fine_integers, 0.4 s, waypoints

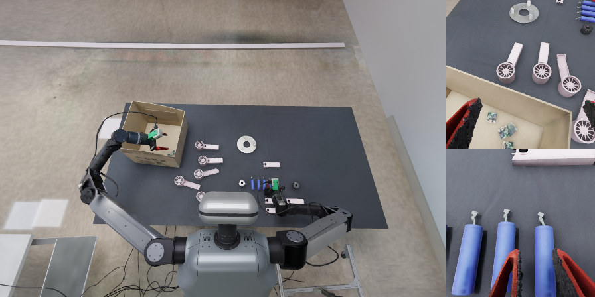R 324 -292 43, 70 2 -72, 0 -100 -2, 27. L 513 324 298, 17 -75 -64, -97 -22 1, 81. Camera 73 28 1246, 39 -2 -92, -1 -100 2
32404,-29230,4300,-28912,84,-11763,2740,51344,32407,29769,19118,-15178,8902,8086

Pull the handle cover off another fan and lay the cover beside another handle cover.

35953,-23523,9129,-26736,-4907,-11579,5004,45406,23658,27575,18884,-16465,8078,8180
